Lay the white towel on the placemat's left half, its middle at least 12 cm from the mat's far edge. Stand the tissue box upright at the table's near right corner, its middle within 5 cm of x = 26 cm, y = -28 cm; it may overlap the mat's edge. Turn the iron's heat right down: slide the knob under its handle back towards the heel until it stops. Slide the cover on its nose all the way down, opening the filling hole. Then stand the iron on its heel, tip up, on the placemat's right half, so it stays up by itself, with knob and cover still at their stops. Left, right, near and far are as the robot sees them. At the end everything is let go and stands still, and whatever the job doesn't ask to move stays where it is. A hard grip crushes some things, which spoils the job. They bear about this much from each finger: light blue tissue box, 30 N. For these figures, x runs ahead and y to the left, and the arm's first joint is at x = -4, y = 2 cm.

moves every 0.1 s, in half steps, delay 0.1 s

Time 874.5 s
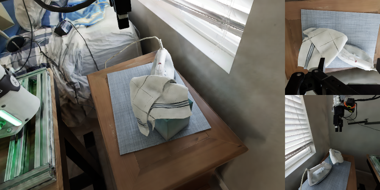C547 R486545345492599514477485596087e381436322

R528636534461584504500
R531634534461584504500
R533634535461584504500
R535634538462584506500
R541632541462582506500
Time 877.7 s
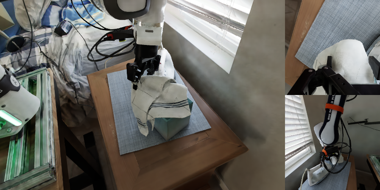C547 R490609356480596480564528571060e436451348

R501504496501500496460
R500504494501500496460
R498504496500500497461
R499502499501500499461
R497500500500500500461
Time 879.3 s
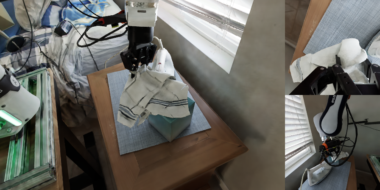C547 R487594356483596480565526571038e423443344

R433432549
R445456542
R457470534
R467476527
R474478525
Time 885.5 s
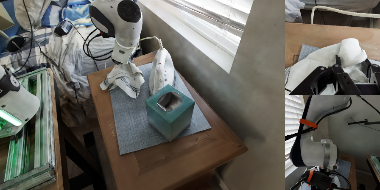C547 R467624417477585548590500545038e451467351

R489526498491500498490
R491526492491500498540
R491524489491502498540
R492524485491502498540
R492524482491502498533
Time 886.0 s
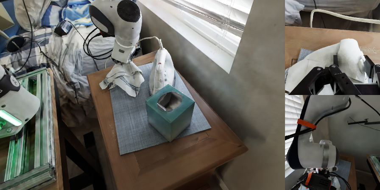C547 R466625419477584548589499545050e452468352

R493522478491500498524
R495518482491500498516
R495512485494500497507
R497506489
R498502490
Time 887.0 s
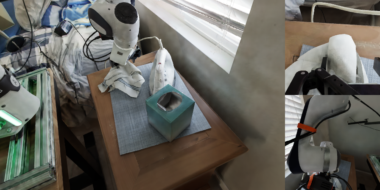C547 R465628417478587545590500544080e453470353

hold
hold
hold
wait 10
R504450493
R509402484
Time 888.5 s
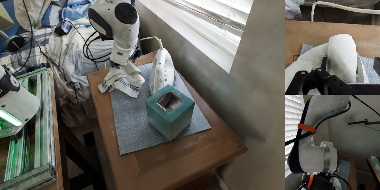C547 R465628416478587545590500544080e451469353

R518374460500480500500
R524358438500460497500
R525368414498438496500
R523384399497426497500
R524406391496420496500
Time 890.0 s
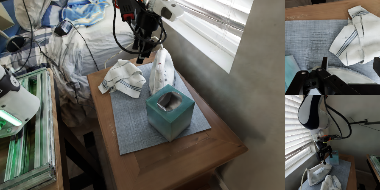C547 R487591375460592497475492596077e433448344

R575522439496408496500
R578522442497408494500
R581522444497408494500
R584522444497408492500
R586522446498408490500
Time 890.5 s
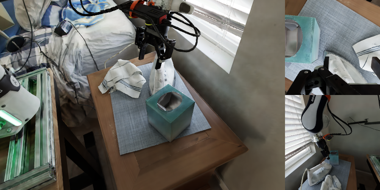C547 R498593364472593476426494567074e435450344

R584522447500408489500
R580522449501408490500
R555520464501434493500
R533516479498460496500
R521512492500480497500
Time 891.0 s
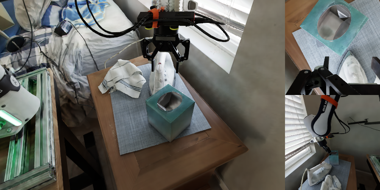C547 R510595355491594467402498522074e436451344

R517510499500488497500
R516510501500492497500
R514510499500494497500
R511510500
R507510501
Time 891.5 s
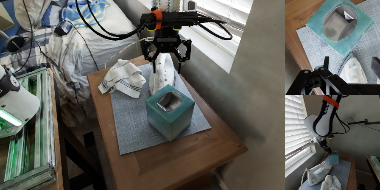C547 R512595354494594466401499516074e437451343

R506506503
R504502504
R504500504
R504498504
hold
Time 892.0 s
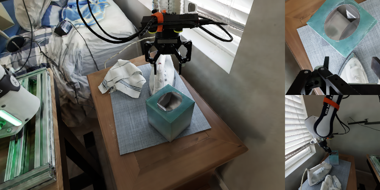C547 R512596354494594467401499515074e438452343

hold
hold
hold
hold
R500528492499498499500
R501556484499494499500
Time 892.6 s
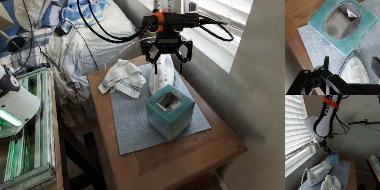C547 R513597354494594467401499515074e438452343

R502584480500490500500
R501574482500492500500
R502580486
R507582493
R511574497
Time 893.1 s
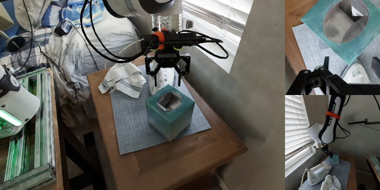C547 R512609352495594466401499511074e445458343

R509564478500500497500
R507554457500504497500
R507532433500516497500
R508516418500528497500
R506504411501538496500
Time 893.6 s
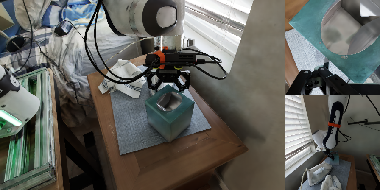C547 R512620345493594466401499515074e451464343

R502498409503544497500
R494498413503546497500
R487498414503548500500
R477498419503548500500
R471498419503548500500
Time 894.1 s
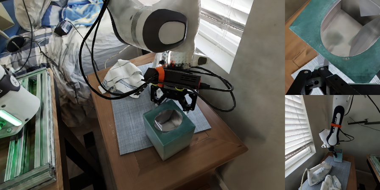C547 R512620327486594468409500541074e452465336

R463498419500548500500
R454498420501550501500
R445496424500550503500
R438494426501550501500
R433492428501550501500
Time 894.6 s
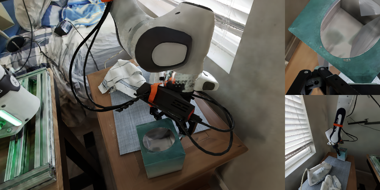C547 R507621311478594474425500566074e452465329

R431490431501548501500
R447486454501534501500
R465484479501522499500
R499468518503514497493
R525454547503512497493
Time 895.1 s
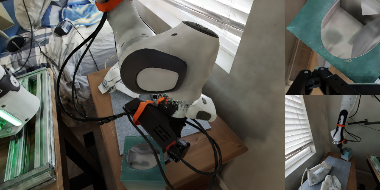C547 R499622300471594479441500581074e451465324

R542442563504510496495
R536446555504508498500
R520452567507518495489
R502460578510530493489
R490466573511530491492
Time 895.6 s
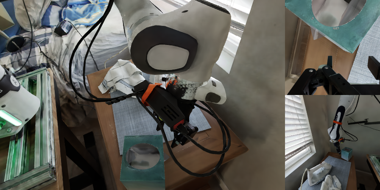C547 R507617310474595483447500585059e450462327

R483466580512534490489
R479464587515538487489
R480466577514534488489
R479466579514536485484
R479464584514538485489
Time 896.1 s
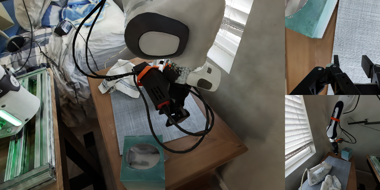C547 R507614325477597496465496594042e447459329

R480468572512534487492
R479466576512534487489
R479464582512538484489
R480466569511534485489
R477466572511534485485
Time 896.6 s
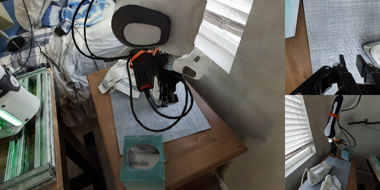C547 R507611340485599507485490598024e443456331

R479466567511534485489
R480468563511534485492
R480472542507524490500
R480474531505522491489
R483474525504520493489
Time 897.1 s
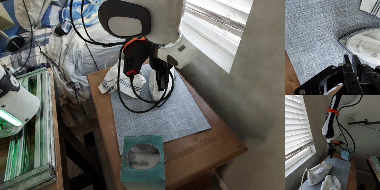C547 R506608353494599516502484599009e440453333

R484476523504520493492
R485478522504516493500
R484478518504514493500
R485480513503514494500
R485480511503514494500
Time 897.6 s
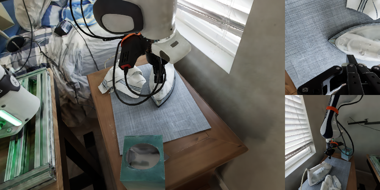C547 R505607359499598519510481598000e439452334

R485480508503512494500
R485480508503512494500
R486482501500510494500
R487482493498508496500
R485484489498506496500
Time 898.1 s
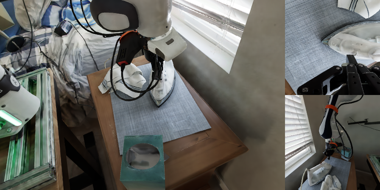C547 R505606363502598521514479597000e438451334

R485484489
R485484489
R485484489
R487486491
R491488495
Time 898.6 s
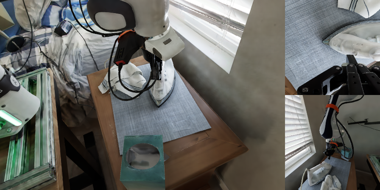C547 R505606362503598521516479596000e437451334

R494494497
hold
hold
R503504503
R504504501
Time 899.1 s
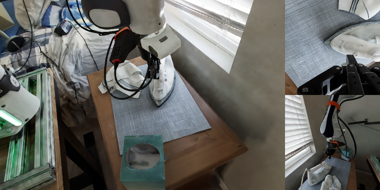C547 R503604361504598520517479596000e435449335

R504504501
R504504498
R504504498
R504504498
R504504498
R504504498
R506532508
R508562518
R506566520
R507572522
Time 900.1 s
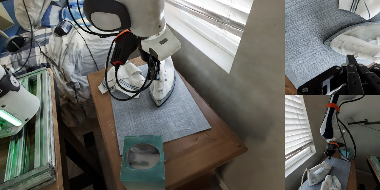C547 R503605362504598520516479597000e436450335

R508568521
R511556515
R509546511
R507538504
R507534498
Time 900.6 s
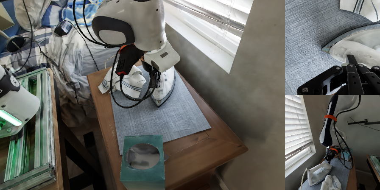C547 R503617364504598520516480597000e446458335

R504534493
R502536486
R502536486
R501534490
R501528496
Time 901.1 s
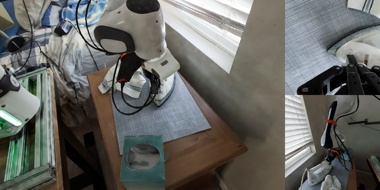C547 R503622361504598519516480597000e449462334

R501522501
R503516506
R503512508
R497492497
R492474485
R467466500
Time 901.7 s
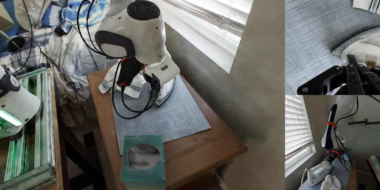C547 R503624359504598519516480597000e451463333

R441460522501500499500
R421456541498500496500
R432462559488500483500
R450470566478502474500
R472478572472506466500
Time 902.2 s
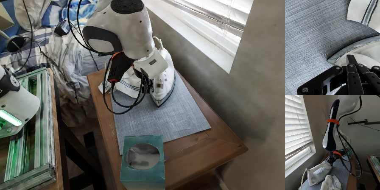C547 R496621364509598517515482597000e447461337

R487484576470506462500
R497488574470508462500
R506498568472508460500
R532516554479506473500
R553532543489506482500e484560603
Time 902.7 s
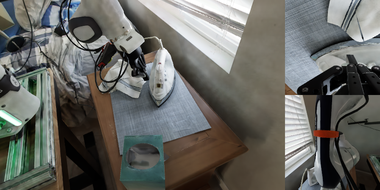C547 R493618378532595498514497599000e440463365

R562536524497506492500
R560532509498506496500
R547526508
R529520521
R517514535
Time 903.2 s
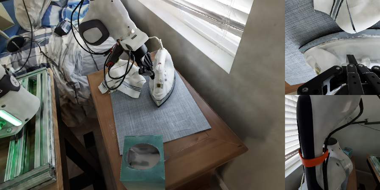C547 R501622381538592493515501599000e438470378

R507510539
R503508538
R501508534
R503510530
R502510524
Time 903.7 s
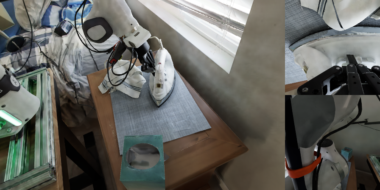C547 R503622386538592493515501599000e435471383

R502510524
R502510524
R502510524
R501510520
R502510515
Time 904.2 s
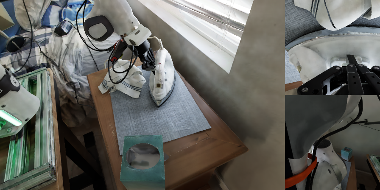C547 R503622389538592493516501599000e432472385

R500510511
R499510510
R499510510
R500510508
R500506506
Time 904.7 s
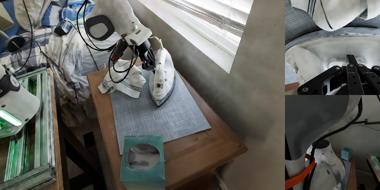C547 R503623390537592493516501599000e432473386

R499504504
R499504504
R500502506
R500502506
R500502506
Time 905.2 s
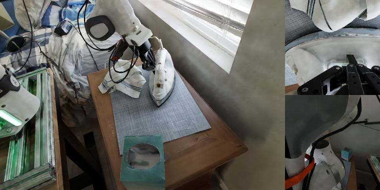C547 R503623390537593493516501599000e432473386

R500502506
R500502506
R499502504
R499502504
hold
hold
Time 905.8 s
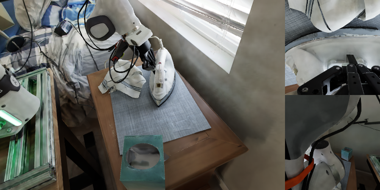C547 R504624391537593494516500599000e431472387

hold
R487480496
R474462490
R457422485503504503500
R444384478507508504500
R446380467515520511514
R449392455520530516506e424388432
R460420444526538522509
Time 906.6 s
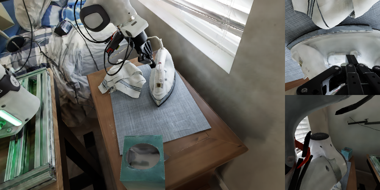C547 R500614392535593495521497598007e423466386

R469442433528540523500
R476456432528542523509
R482460434529542521500e501444422
R483462438529544521508e499450428
R482464446531542520505
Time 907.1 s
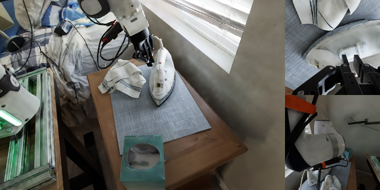C547 R499606385523597503546486588017e421455376

R484468450531542520509
R484470450531544520505
R487474450531544520509
R488474451529544519505
R490478455529544519510
